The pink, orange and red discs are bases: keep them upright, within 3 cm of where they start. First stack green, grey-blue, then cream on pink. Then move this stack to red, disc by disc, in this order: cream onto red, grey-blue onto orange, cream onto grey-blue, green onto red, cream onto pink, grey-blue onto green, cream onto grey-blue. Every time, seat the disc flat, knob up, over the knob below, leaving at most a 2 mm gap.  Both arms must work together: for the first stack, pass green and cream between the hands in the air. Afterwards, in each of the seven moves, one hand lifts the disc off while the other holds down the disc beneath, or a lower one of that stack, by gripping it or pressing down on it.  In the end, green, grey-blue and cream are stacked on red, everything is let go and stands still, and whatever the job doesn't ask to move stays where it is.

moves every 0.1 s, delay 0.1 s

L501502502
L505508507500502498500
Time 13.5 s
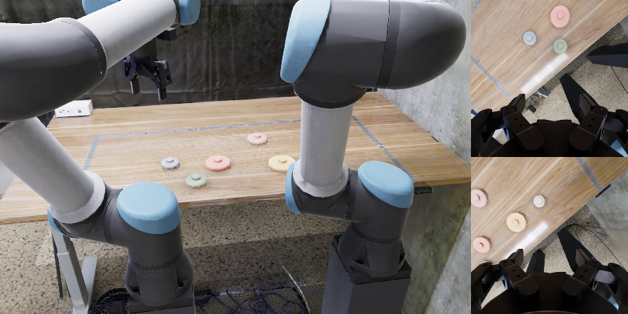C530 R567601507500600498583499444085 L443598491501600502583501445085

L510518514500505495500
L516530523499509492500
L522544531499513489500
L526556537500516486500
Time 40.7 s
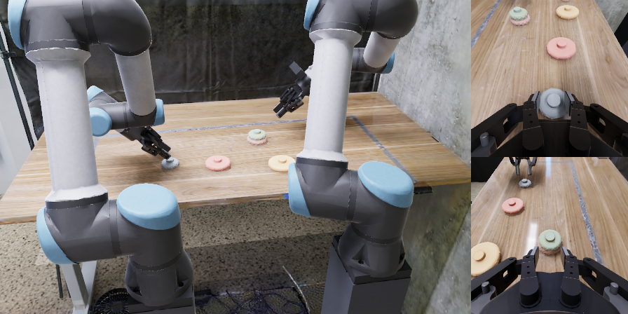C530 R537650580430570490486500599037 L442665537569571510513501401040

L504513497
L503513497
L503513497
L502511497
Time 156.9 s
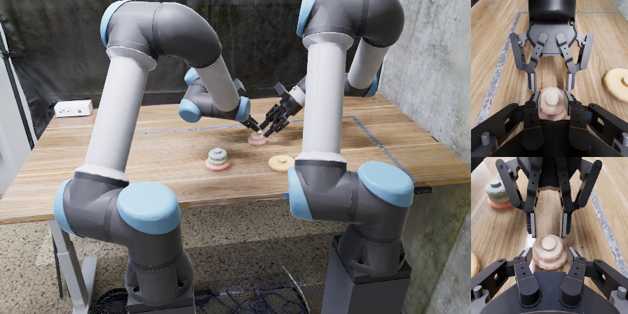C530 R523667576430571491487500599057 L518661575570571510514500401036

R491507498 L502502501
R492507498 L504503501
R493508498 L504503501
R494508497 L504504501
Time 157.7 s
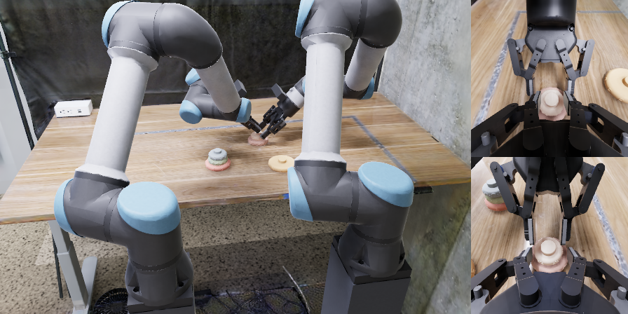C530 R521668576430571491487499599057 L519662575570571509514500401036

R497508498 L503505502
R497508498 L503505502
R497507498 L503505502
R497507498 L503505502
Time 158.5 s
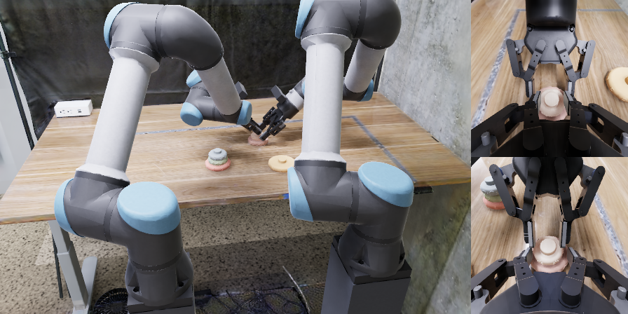C530 R521670576430571491487499599057 L519664575570571509514500401036

R497508498 L503504502
R497507498 L503504502
R497506498 L502503501
R497505498 L502502501
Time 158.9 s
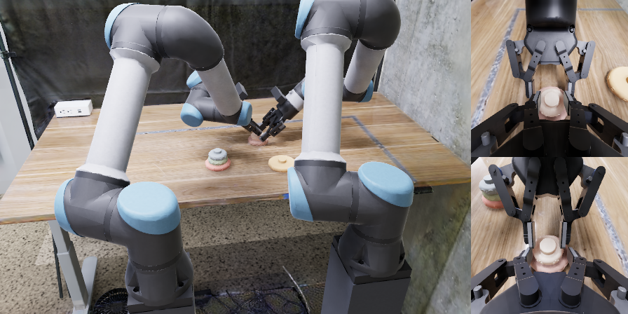C530 R521671576430571491487499599057 L519665575570571509514500401036

R497504498 L502501501
R498504498 L501501501
R498503498 L501501501
R499502498 L501501501
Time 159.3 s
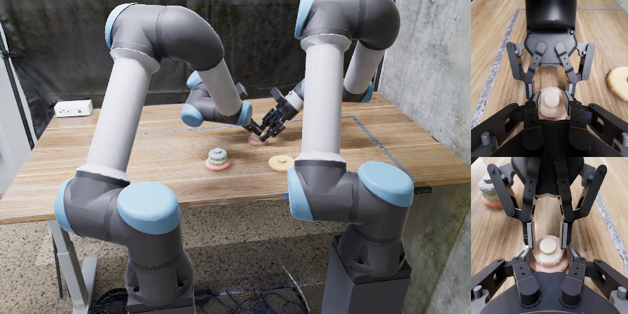C530 R520672576430571491487499599057 L520665575570571509514500401036

R499502498 L501501501
R499502498
R499502498
R499502498
R499502498 L500500501500500500463
R499502498 L500500500500500500463
R499502498 L500500500500500500463
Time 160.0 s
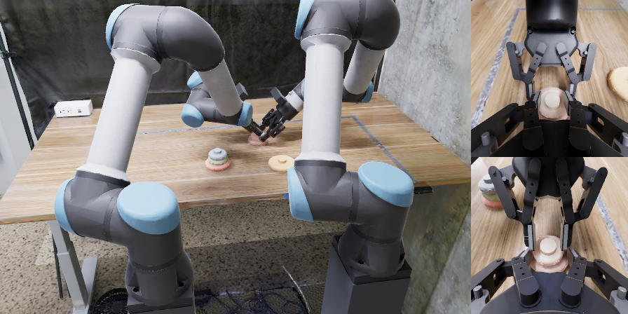C530 R520672576430571491487499599057 L520665575570571510514500401036

R499502498
R499502498 L500493500500500500478
R499502498 L500487500500500500480
R499502498 L493475496500500500480
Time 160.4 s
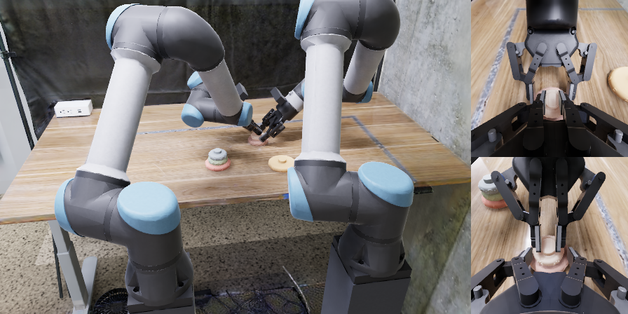C530 R520672576430571491487499599057 L520665575570571509514500401020

R499502498 L486464493500500500480
R499502498 L480456490
R499502498 L475452487
R499502498 L479462489
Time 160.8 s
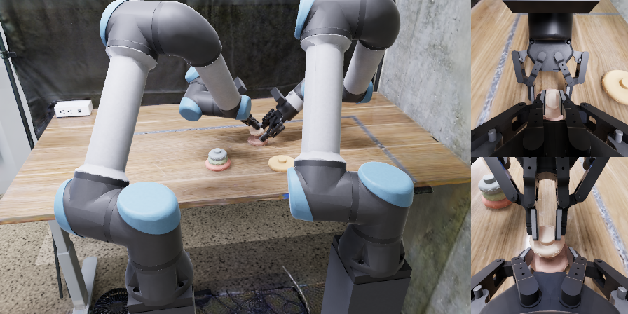C530 R520672576430571491487499599057 L518658574570571509514500401020

R499502498 L485473492
R499502498 L490483494
R499502498 L494491496
R499502498 L496494497
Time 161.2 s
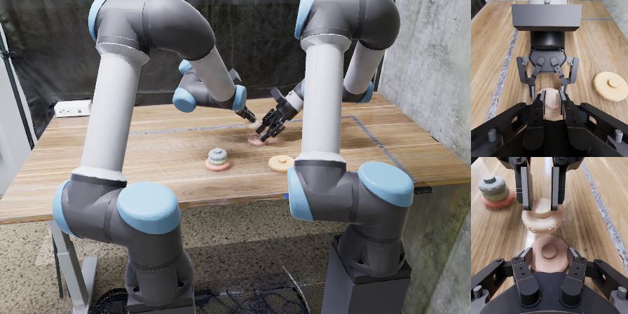C530 R520672576430571491487499599057 L514651573570571509514500401020

R499502498 L497496498
R499502498 L498497499
R499502498 L499499499
R499502498
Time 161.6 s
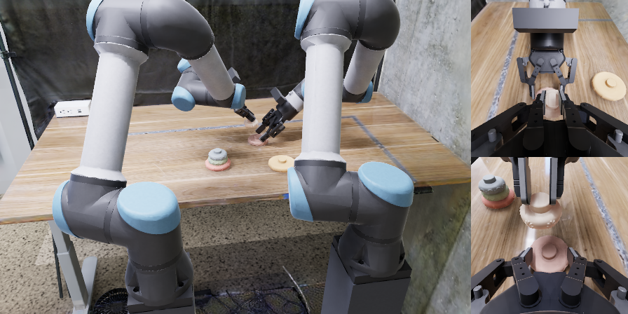C530 R520672576430571491487499599057 L513650572570571509514500401020

R499502498
R499502498
R499502498
R499502498
R499502498 L492501494
R499502498 L472501475
R499502498 L446502447
R499502498 L423503418
R499502498 L412505396
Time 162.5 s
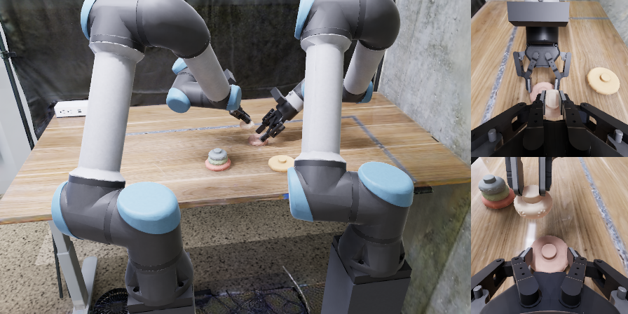C530 R520672576430571491487499599057 L507650567570571509514500401020

R499502498 L429504413
R499502498 L437505413
R499502498 L453504430
R499502498 L468503450
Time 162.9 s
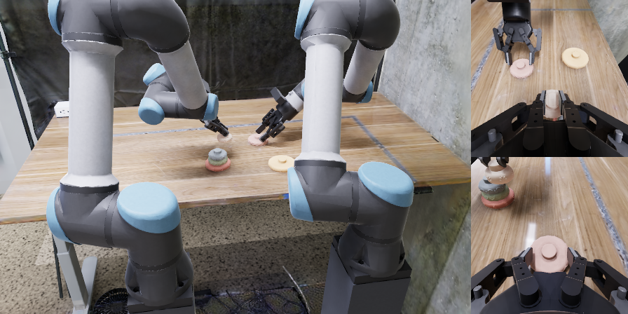C530 R520672576430571491487499599057 L489651545570571509514500401020

R499502498 L480502468
R499502498 L489501482
R499502498 L495500491
R499502498 L498500497
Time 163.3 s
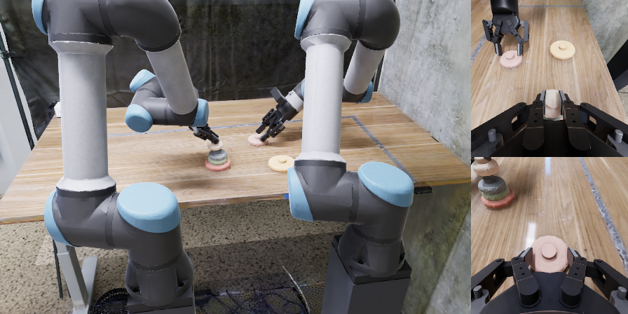C530 R520672576430571491487499599057 L482652535570571509514500401020

R499502498
R499502498 L501499503
R499502498 L502499504
R499502498 L502499504
R499502498 L502500503
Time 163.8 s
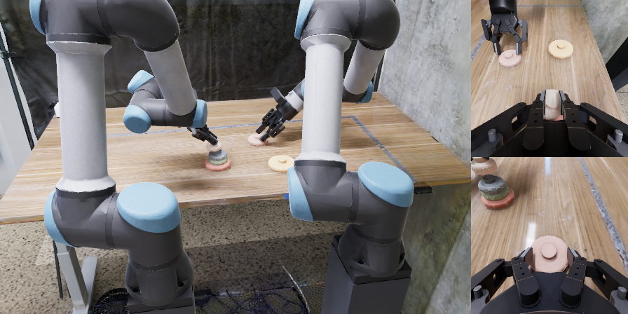C530 R520672576430571491487499599057 L481652534570571510514500401020

R499502498 L502500502
R499502498
R499502498
R499502498
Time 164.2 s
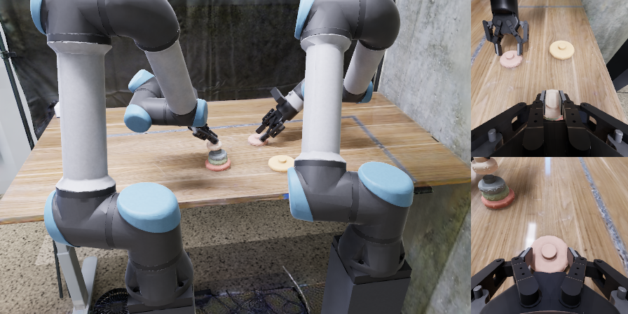C530 R520672576430571491487499599057 L482651535570571510514500401020

R499502498
R499502498
R499502498
R499502498 L502502500
R499502498 L505503500
R499502498 L507504501
R499502498 L508506501
R499502498 L506507501
R499502498 L504509500
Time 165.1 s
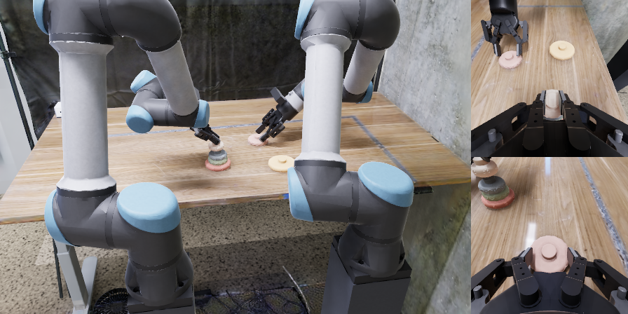C530 R520672576430571491487499599057 L483652535570571509514500401020

R499502498 L502509499
R499502498 L501509499
R499502498 L501509499
R499502498 L500509499
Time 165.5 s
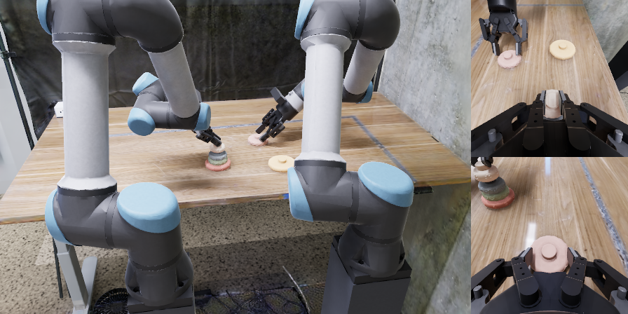C530 R520672576430571491487499599057 L484654536570571509514500401020

R499502498 L500507499
R499502498 L500505499
R499502498 L500503499500500500517
R499502498 L500502499500500500517
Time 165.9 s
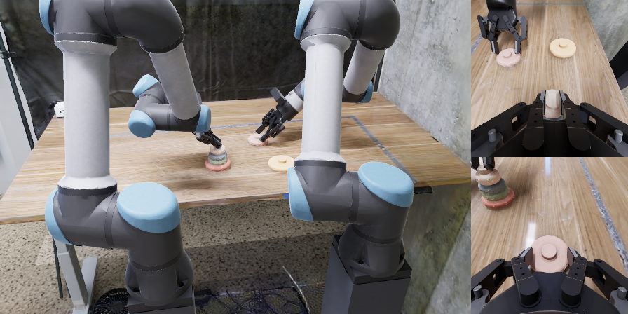C530 R520672576430571491487499599057 L484656536570571509514500401020

R500494498 L499493498500500500517
R501486498 L498485498500500500517
R512474500 L488473497500500500510
R522463503 L477462496
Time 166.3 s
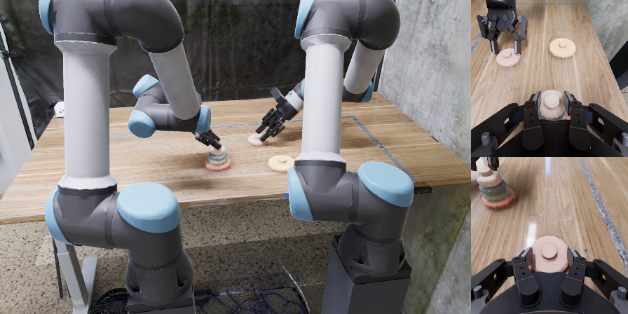C530 R520671576430570491487500599057 L484655535570571509514500401037

R533455505 L467454496
R540450507 L460448495
R533459506 L468458496
R524470505 L477469498
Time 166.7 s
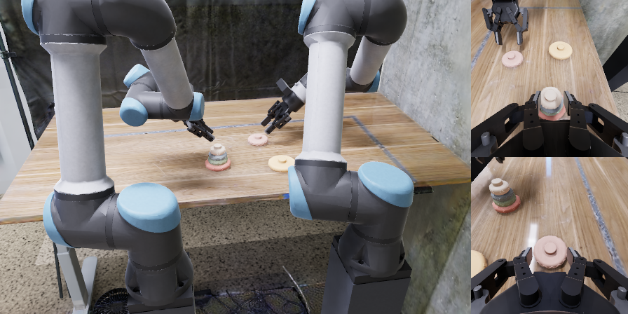C530 R526662576430570490487501599057 L478646534570571509513499401037

R514481504 L486480499
R508489503 L493487500
R504493502 L496491501
R501497501 L498493502
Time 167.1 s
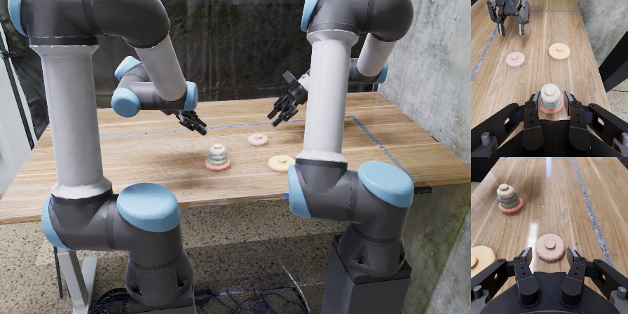C530 R531656577430570490487500599057 L474641533570571509513499401037

L499495502
R498502500 L499497502
R498503500 L500498501
R498503500
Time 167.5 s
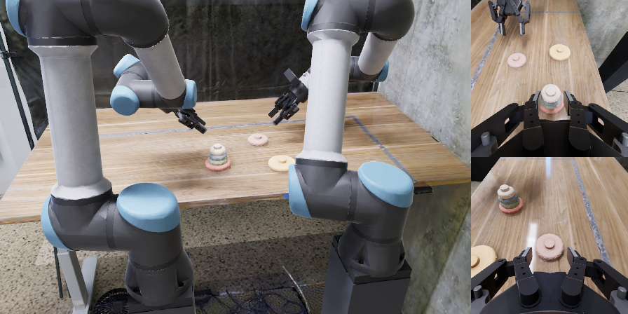C530 R532655577430571491487500599057 L473640534570571509514500401037

R498503499
R498503499
R498503498
R499503498
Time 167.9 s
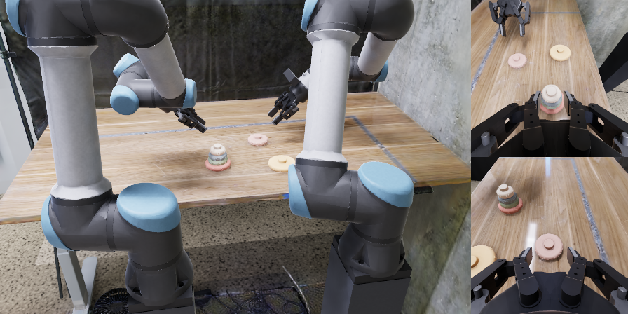C530 R531655577430571491487499599057 L473640534570571510514500401037

R499503499
hold
hold
hold
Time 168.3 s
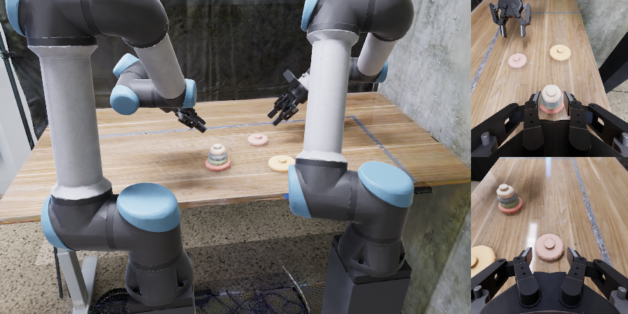C530 R531656577430571491487500599057 L473640534570571510514500401037

hold
hold
hold
hold
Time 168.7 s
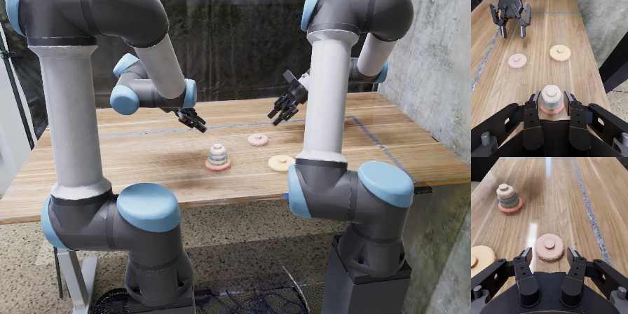C530 R531656577430570490487500599057 L473640534570571510514500401037

hold
hold
hold
hold
